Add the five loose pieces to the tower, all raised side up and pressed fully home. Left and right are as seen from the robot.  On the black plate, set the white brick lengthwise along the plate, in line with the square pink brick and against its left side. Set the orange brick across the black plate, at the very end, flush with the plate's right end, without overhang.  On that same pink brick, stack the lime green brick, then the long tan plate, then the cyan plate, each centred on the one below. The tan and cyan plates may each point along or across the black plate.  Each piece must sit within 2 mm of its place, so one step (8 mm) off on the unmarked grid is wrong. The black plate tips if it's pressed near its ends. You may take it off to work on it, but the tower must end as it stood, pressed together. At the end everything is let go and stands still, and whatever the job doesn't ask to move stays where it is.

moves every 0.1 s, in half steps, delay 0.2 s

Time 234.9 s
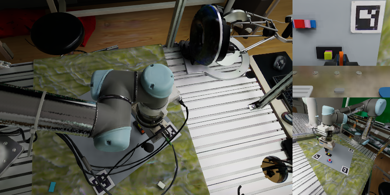C562 R513695313499600500440500580007

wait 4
R500512500
R501532502
R501542502
R499528503
R498510501
hold
hold
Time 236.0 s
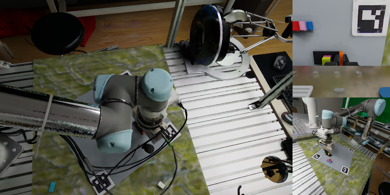C562 R513700314500600500440500580007

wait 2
R497504499
R497504499
R499506498
R502506499
R502506499
R500504500
hold
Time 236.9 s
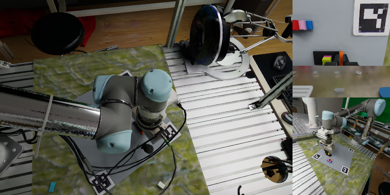C562 R513701314499600500440500580007

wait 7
R497502502
R495502503
R494502502
R493502497
R494502494
R494502499
R496502500
R494502502
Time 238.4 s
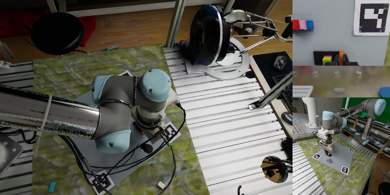C562 R513701314500600500440500580007

R495502503
R494502502
R494502499
R495502496
R494502494
R495504496
R493504497
R494506499
R494506499
R494506499
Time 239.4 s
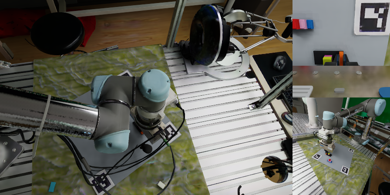C562 R512701314500600500440500580007

R494506499
R494506499
R494506499
R494506499
R494506499
R494506499
R494506499
R497500499
R500496500
R500492500
R503490501
R502492499
R503494501
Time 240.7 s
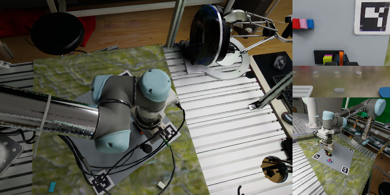C562 R512701314499600500440500580007

R503494501
R503494501
R502494499
R502496499
hold
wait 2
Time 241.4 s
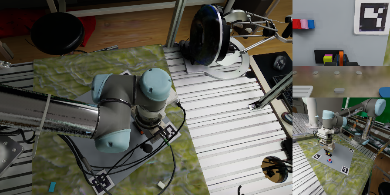C562 R512700314499600500440500580007

R502500499
R503502498
R503504498
R503506498
R502508499
R499510498
R499510498
R497510499
R497508499
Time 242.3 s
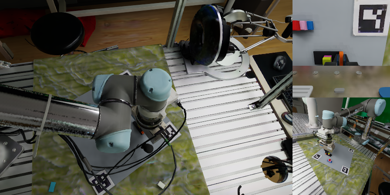C562 R513700314500600500440500580007

R497508499
R497506499
R499504498
hold
R499504498
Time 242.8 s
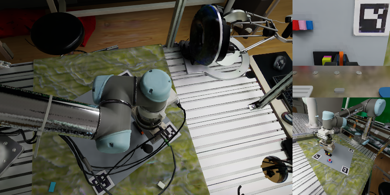C562 R513701314500600500440500580007

R499504498
R499504498
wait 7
R495502496
R494500494
R493500497
R494502502
R496500505
R497500502
R497498499
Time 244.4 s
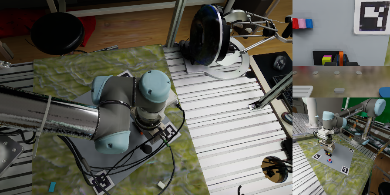C562 R512702314499600500440500580007

R498498497
R498498497
R498498497
R497498499
R498498501
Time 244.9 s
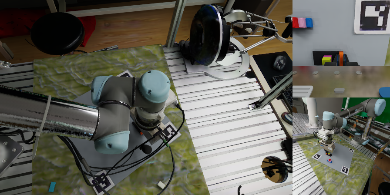C562 R512702313499600500440500580007

R498498504
R499498506
R499498506
R498500504
R497502502
R497502502
R496504500
R496504500
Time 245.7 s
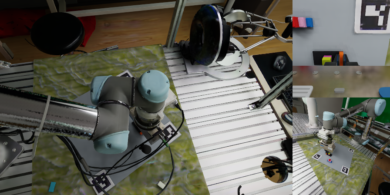C562 R511702313500600500440500580007

R496504500
R496502500
R496502500
R496504500
R496504500
R496504500
R496504500
R498500501500500500514
R500498500500500500511
R500496500501500502508
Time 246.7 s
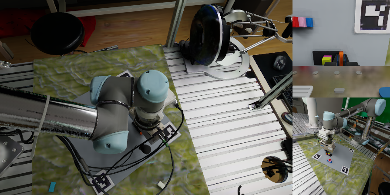C562 R511702313500600500440500580009

R500494500
R502474499
R502456499
R512440474501518497517
R522440448501534497517
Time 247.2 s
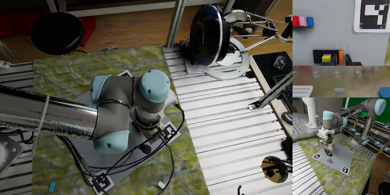C562 R511698313499600500440499580016

R519462455499530498509
R509482480500512500500
R502496499
R501496502
R503496501
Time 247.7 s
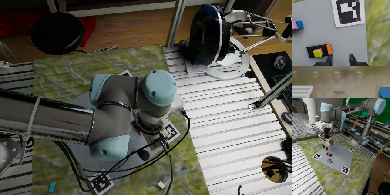C562 R513691307499600500453500588033

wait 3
R504500495500504500500
R510502482500516500500
R519506459500534500500
R528512437500552500500
R536516420500566500500
R538518407500574500500
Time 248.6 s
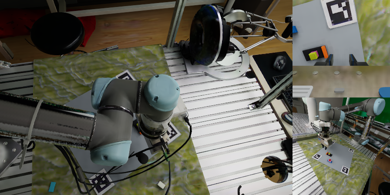C562 R516692301500600500470500595033

R537520398500580500500
R535520395500580500500
R533520396500578500500
R527518402500572500500
R521518413498562501500
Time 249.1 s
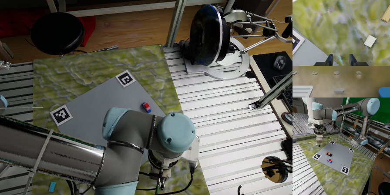C562 R525696276500600501536500593033

R514514432498548501500
R508510457500530500500
R501506480500514500500
R501504494
R500504500
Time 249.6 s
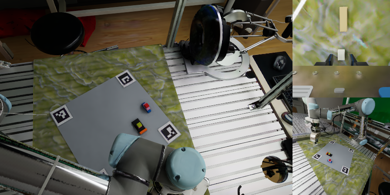C562 R528698265500600500561500579033

R500504500
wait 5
R501510502
R500528504500502500500
R500536504
R498526504
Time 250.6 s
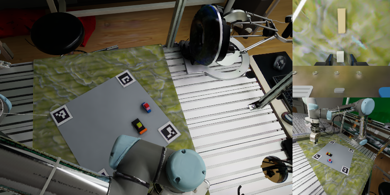C562 R528700265500600500561500579033

R498510501
hold
hold
hold
R500500500500500500467
R500500500500500500467
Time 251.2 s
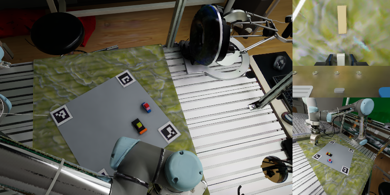C562 R528703265500600500562500579033

R500500500500500500482
R500500500500500500486
R500500500500500500486
R500500500500500500486
R500484500
R500470500
R491454523500516500490
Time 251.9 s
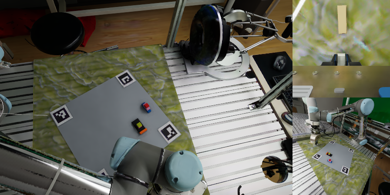C562 R528703265500600500562500579015

R483448544500532500490
R478446562500542500490
R477450560500540500490
R484468539499526498490
R493486514499512498490
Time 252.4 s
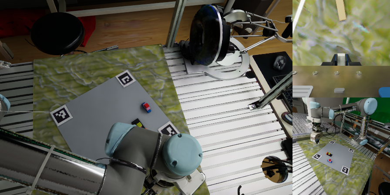C562 R524692275499600500579500561014

hold
R500496500
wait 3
R493500530
R474506607
R441514697
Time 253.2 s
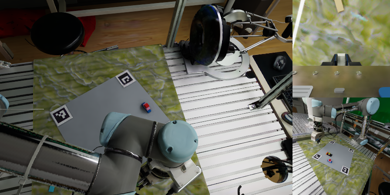C562 R523691277500600500581500559015

R409518743
R397518725
R418514654
R458508572
R489502516
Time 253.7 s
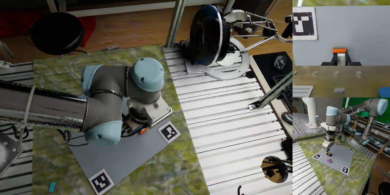C562 R505694322500600500581500559015

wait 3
R502510499
R504532500
R504542500
R502532499
R500512500
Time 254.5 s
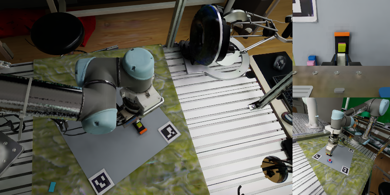C562 R504699325500600500581500559015

hold
hold
hold
hold
R501500497
